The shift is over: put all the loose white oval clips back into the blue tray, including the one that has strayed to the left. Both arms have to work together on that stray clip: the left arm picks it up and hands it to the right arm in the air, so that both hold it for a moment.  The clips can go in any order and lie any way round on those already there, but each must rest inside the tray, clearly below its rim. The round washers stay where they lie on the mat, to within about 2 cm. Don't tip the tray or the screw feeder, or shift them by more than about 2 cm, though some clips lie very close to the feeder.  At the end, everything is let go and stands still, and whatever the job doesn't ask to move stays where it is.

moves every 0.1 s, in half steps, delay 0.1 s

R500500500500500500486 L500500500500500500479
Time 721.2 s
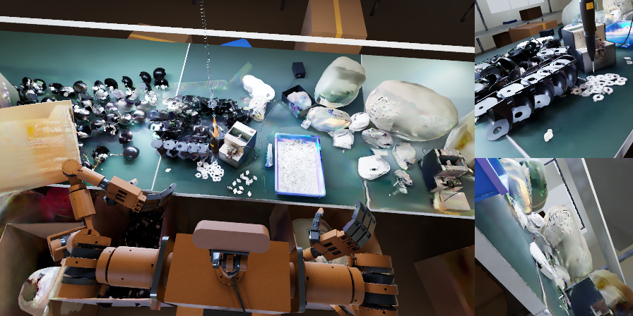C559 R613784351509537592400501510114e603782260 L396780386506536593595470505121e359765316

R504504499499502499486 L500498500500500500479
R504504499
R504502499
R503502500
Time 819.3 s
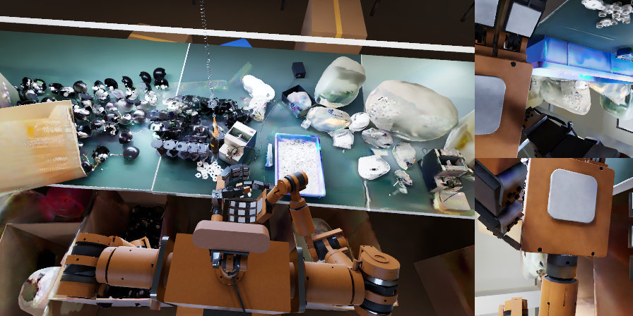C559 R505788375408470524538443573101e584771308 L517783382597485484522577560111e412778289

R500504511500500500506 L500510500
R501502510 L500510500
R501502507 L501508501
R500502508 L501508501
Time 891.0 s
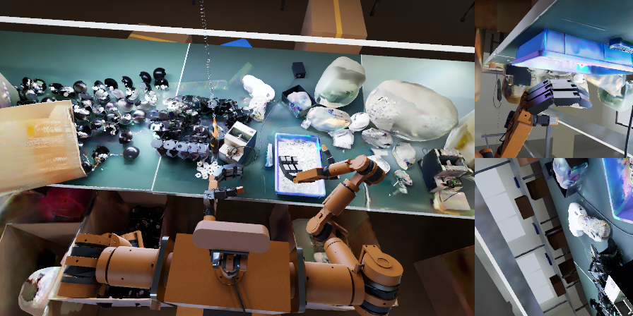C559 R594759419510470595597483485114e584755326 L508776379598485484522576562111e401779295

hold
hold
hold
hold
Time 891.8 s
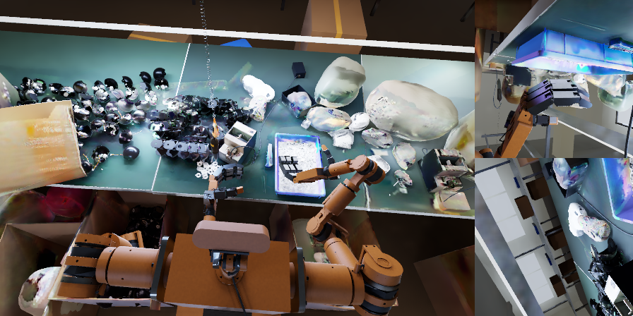C559 R594759419510470595597483485114e584755326 L508776379598485484522576562111e401779295

hold
hold
hold
hold
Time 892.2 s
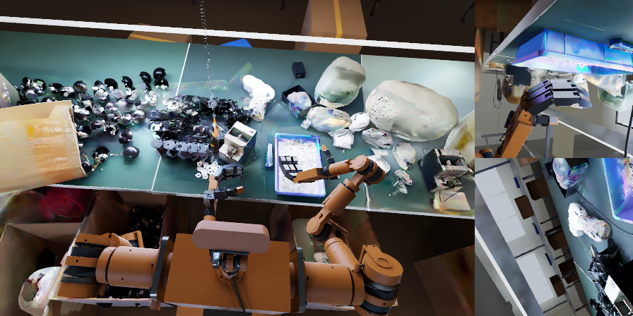C559 R594759419510470595597483485114e584755326 L508776379598485484522576562111e401779295

done
